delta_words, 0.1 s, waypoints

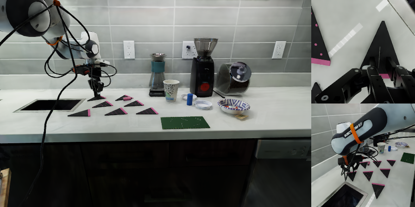R -348 330 940, -1 100 0, -75 0 66, 22. Camera 351, 0 38 93, 100 0 0

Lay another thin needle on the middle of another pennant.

R right 21 up 37 near 16 tipaway 0
